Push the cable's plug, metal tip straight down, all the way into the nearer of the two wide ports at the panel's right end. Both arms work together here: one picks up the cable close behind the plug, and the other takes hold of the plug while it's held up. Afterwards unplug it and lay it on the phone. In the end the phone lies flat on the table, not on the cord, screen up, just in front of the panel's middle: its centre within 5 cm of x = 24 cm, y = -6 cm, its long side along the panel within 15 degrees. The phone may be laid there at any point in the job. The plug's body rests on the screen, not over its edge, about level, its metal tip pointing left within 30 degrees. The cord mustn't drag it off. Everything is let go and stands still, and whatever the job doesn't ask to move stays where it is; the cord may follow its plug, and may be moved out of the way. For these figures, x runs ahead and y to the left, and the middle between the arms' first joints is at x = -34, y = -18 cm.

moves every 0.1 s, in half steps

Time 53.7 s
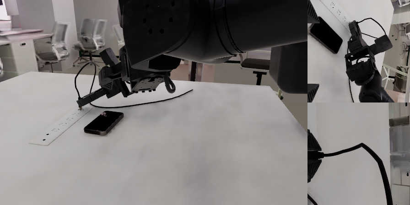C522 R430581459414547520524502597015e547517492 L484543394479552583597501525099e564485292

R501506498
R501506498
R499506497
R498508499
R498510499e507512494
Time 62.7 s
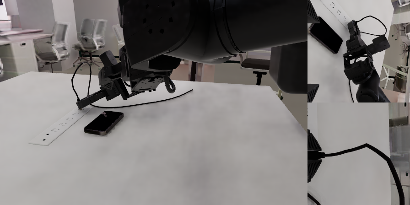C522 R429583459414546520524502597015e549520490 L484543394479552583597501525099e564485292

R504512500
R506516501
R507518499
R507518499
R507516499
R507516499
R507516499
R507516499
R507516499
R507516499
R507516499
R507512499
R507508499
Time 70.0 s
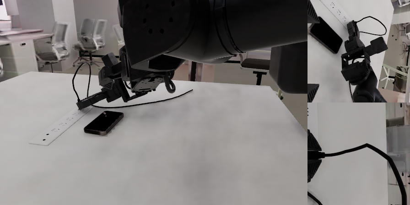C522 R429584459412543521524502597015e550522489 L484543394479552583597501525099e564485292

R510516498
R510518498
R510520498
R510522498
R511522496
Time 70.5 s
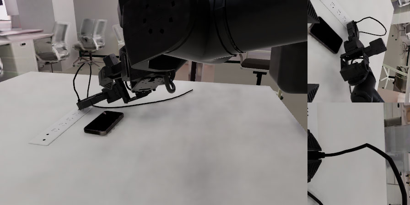C522 R430584459411541521524503597015e550523488 L484543394479552583597501525099e564485292

R512524497
R512526497
R512526497
R512526497
R512524497
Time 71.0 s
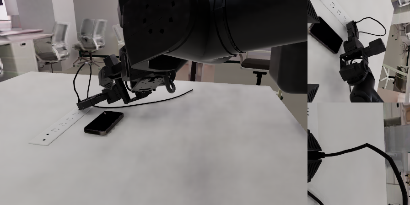C522 R430584459411541521524503597015e551523488 L484543394479552583597501525099e564485292

R512524497
R512524497
R512524497
R512524497
R512524497
R512524497
R514526498
R515528496
R517530497
R517532497
R519534498
R519536498503498495490
R521540497503498495490
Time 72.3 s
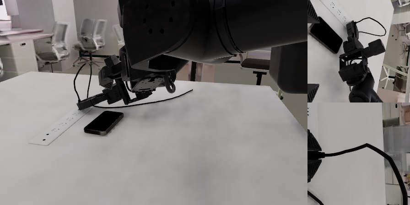C522 R430584459411540521524503597015e551523488 L484543394479552583597501525099e564485292

R521542497503498495490
R521542497502498492490
R521540497502498492490
R521540497502498492490
R521542499502498490490
R521542499502498490490
R521540497502498492490
R521540497502498492490
R521540499502498490490
R517534497502498492490
R514526498502498492490
R510516498503498495490
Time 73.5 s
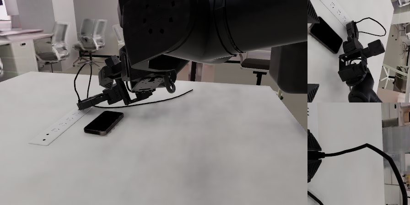C522 R430584459410539521524503597015e551524488 L484543394479552583597501525099e564485292

R505506498
R504504497502500496505
R503502499
R503504499501500498514
R504504500501498498508
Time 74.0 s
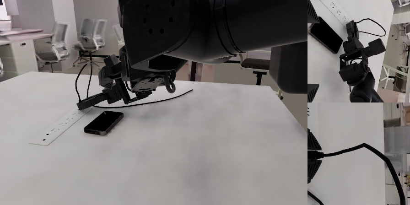C522 R430584459411541521524502597020e550523488 L484543394479552583597501525099e564485292

R503502499500498496505
R503498499499500493500
R501492498497500492500
R498492499497500492500
R499494502500500496487
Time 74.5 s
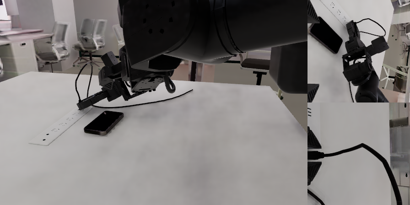C522 R430583459414546520523502597022e550521491 L484543394479552583597501525099e564485292

R500496500501500498487
R502502501501500498480
R500502500500500500484
R500502500500500500485
R500502500500500500485
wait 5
R503504499
R504504500
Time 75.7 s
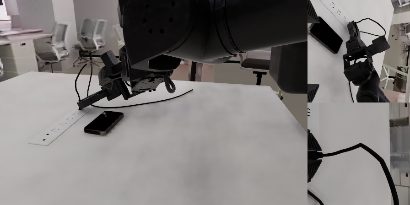C522 R430583459414546520523501597015e549520491 L484543394479552583597501525099e564485292

R507510499
R509514500
R510520498
R512524499
R513526500
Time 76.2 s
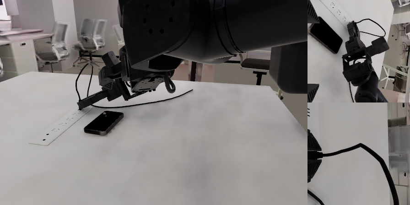C522 R430583459413545520524502597015e550521491 L484543394479552583597501525099e564485292

R516530499
R518534500
R519538498501498494490
R519538498501498494490
R519538498502498492490
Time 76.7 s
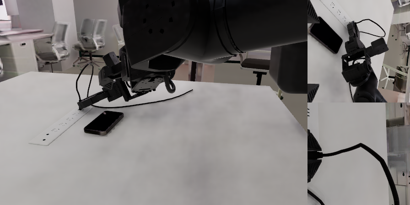C522 R430583459412544520524503597015e550522491 L484543394479552583597501525099e564485292

R519538498502498492490
R519538498502498492490
R519538498502498492490
R519538498502498492490
R519538498502498492490
R519538498502498492490
R519536498502498492490
R516534499502498492490
R514528498502498492490
R512522499502498492490
R507514499502498492490
R505508498501500494490
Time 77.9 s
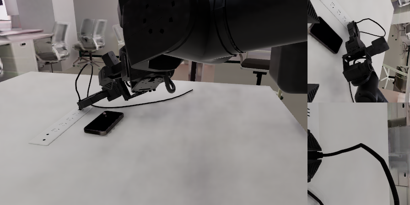C522 R430583459413545520523502597015e550521491 L484543394479552583597501525099e564485292

R504500500
R503494499
R501486498
R501482498
R502472501
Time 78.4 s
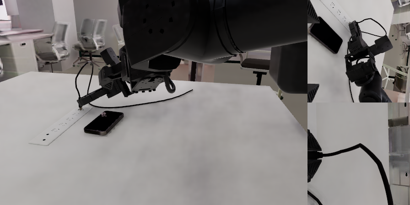C522 R431580459414547520524501597015e549519493 L484543394479552583597501525099e564485292

R503462504
R503444512495504497490
R506434520491506496490
R505416531487510494490
R508408539484514492490
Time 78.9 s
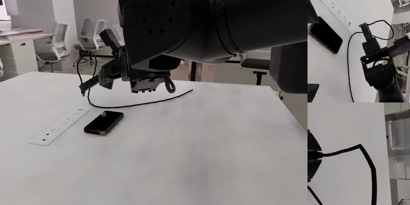C522 R433566464418553522530507595015e548512503 L484543394479552583597501525099e564485292

R507394545479516492490
R509390551477516492490
R509388555477518492490
R509388555478518490490
R509390555478518490490
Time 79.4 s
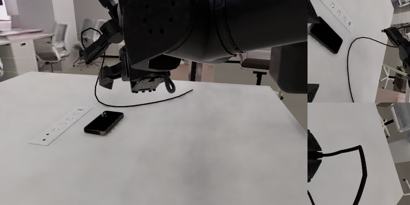C522 R437541477429566523547521586015e549500515 L484543394479552583597501525099e564485292

R509388560479518492490
R513394561479518492490
R514396564478518490490
R511398570477520489490
R511398574477522492490
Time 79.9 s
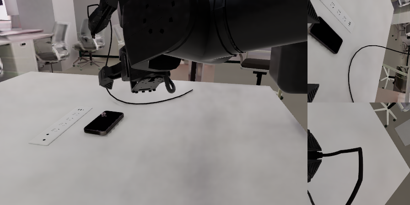C522 R442516493440578519563531571015e550487521 L484543394479552583597501525099e564485292

R513402575478520490490
R516404574477520489490e508422515
R515412567476522491490e508420511
R514422564480522491490
R514458535477522487490
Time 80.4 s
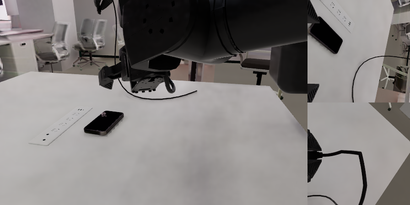C522 R446497509453587511578536550015e551473523 L484543394479552583597501525099e564485292

R515482511476522486490
R514520480476520486490e499480493
R514542467477522487490
R512558457480518486490
R512564452482514487490
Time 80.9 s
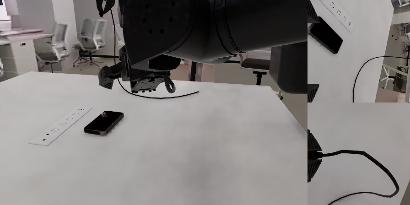C522 R449504503464593499590535526015e549471521 L484543394479552583597501525099e564485292

R511558459485512489490
R512558457484512488490
R512558452481514489490
R509554458485514490490
R509554458485512490490
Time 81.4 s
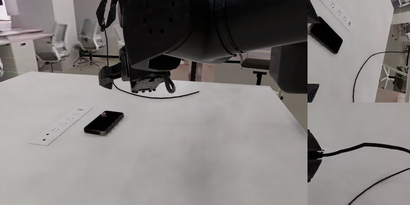C522 R452517492472595489595529509015e547478518 L484543394479552583597501525099e564485292

R510556451483512490490
R511554454483512490490
R512552452485510490490
R511554450486510493490
R511554448487510494490
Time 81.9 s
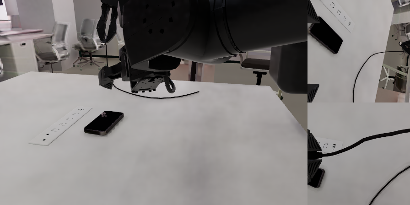C522 R454530481477595478597523495015e546485516 L484543394479552583597501525099e564485292

R513554449488508492490
R512554446490506493490
R513556444490508493490
R509536462494504495490
R509536462495502497490
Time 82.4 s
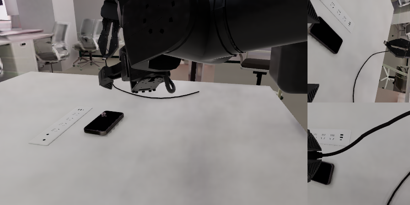C522 R457540470480594473598517487015e545491512 L484543394479552583597501525099e564485292

R511542454493504497490e499540479
R517556441492504494490e498548472
R513540458494504495490
R512538461495504497490
R509542453493504497490
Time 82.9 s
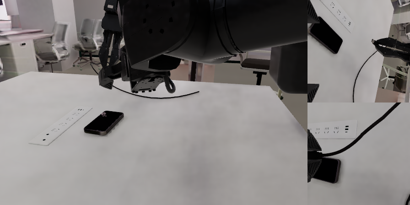C522 R459551459481593468597514481015e545500507 L484543394479552583597501525099e564485292

R515554441492504494490
R510538460495504496490
R511538463495504496490
R510544456493506497490
R516554443491504496490
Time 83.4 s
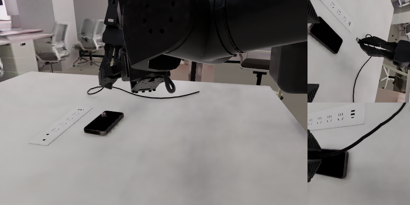C522 R461561448482592464597510476015e544506501 L484543394479552583597501525099e564485292

R512538461495502496490
R509536462497502496490e502528468
R506544454495504497490e504532460
R513550444494504495490
R508548451495504496490
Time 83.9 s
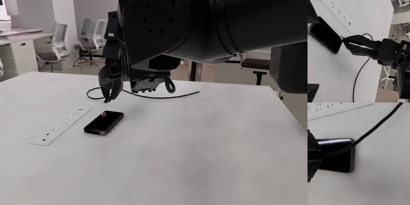C522 R462571437483591461596507473015e545512493 L484543394479552583597501525099e564485292

R503542451
R504536458
R501528465
R499526473
R500524476
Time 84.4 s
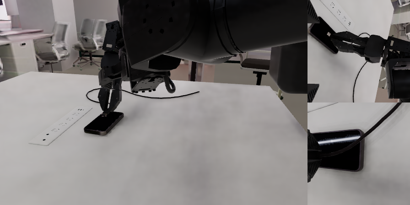C522 R462578428483590460596506472015e545514485 L484543394479552583597501525099e564485292

R502520481
R503512488
R502512492
R501514489
R499512488
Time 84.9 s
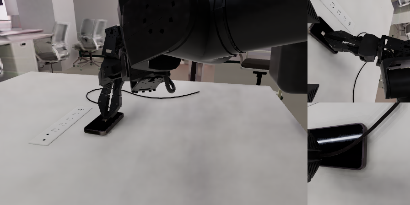C522 R462581425483590460596505472015e544514483 L484543394479552583597501525099e564485292

R498508490
R496508494
R495508496
R498504499
hold
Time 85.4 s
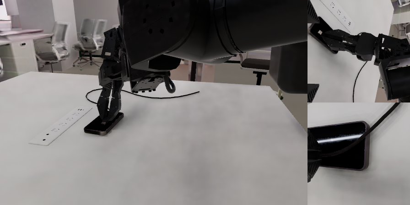C522 R462583423483590460596505472015e543510482 L484543394479552583597501525099e564485292

hold
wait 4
R498502499
R500506500
R500508500
R500508500
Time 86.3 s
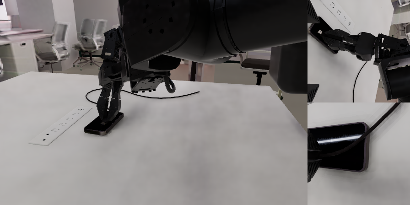C522 R461583424483590460596506472015e543510482 L484543394479552583597501525099e564485292

R503510499
R504512497
R504512497
R504510497
R500500500
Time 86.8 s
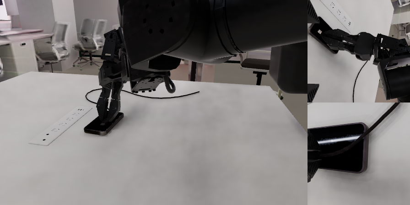C522 R461584424483590460596507473015e543511482 L484543394479552583597501525099e564485292

R500500500500500500490
hold
hold
R500500500500500500514
hold
R500500500500500500505
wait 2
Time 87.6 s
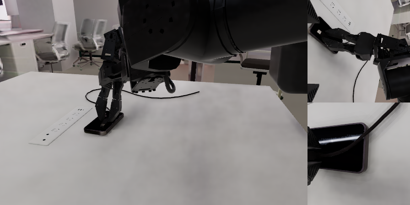C522 R461584424483590460596507473023e543510482 L484543394479552583597501525099e564485292

hold
hold
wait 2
R500500500500500500514
R500498500500500500514
R500498500500500500510
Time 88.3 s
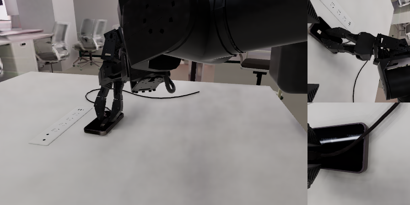C522 R461584424483590460596507473032e543510482 L484543394479552583597501525099e564485292

hold
hold
hold
R500494500
R500490500
R500480500500500500508
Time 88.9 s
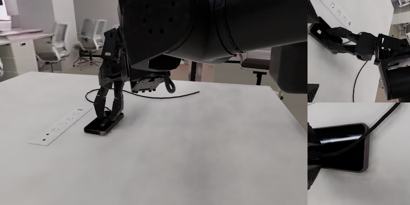C522 R461583424483590460596507473035e543510483 L484543394479552583597501525099e564485292

R500472500500500500508
R502462505502500501514e503506499
R506454512504500500510e503506499
R516454512506500496513
R519452525511500496509
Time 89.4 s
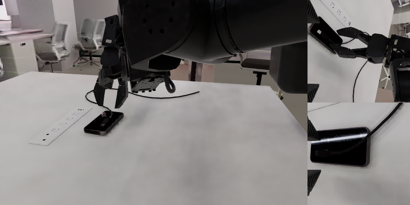C522 R464572427484592465596506473053e542509485 L484543394479552583597501525099e564485292

R518446537516500499512
R521446541519498498508e492472523
R519452535516498499510e491472518
R516458532513500500507
R511470523512500499506
